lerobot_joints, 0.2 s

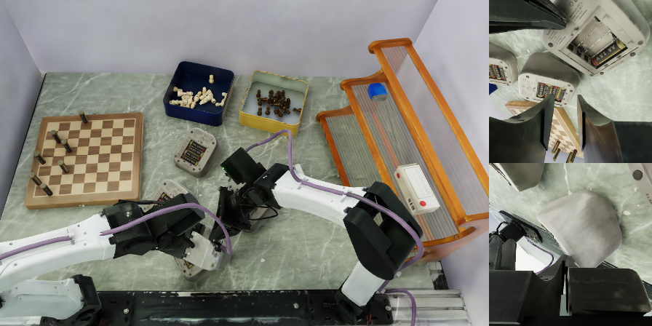R joints 46 96 59 -30 -29 57, 158 18 82, -11 58 -81, -11 -82 -57, 0. L joints -64 68 48 -46 -8 51, 156 104 112, 31 -31 -90, -86 32 -40, 29. Camera -171 -6 968, 51 -5 -86, -2 -100 5
{"right_j1.pos": 46.2, "right_j2.pos": 95.8, "right_j3.pos": 59.0, "right_j4.pos": -30.0, "right_j5.pos": -28.6, "right_j6.pos": 56.7, "right_grip.pos": 0, "left_j1.pos": -63.7, "left_j2.pos": 67.6, "left_j3.pos": 48.5, "left_j4.pos": -46.0, "left_j5.pos": -8.1, "left_j6.pos": 51.3, "left_grip.pos": 34}

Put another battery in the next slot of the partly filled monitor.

{"right_j1.pos": 45.9, "right_j2.pos": 97.2, "right_j3.pos": 57.7, "right_j4.pos": -32.6, "right_j5.pos": -24.3, "right_j6.pos": 55.7, "right_grip.pos": 0, "left_j1.pos": -53.5, "left_j2.pos": 59.6, "left_j3.pos": 41.4, "left_j4.pos": -33.7, "left_j5.pos": -9.4, "left_j6.pos": 35.8, "left_grip.pos": 34}
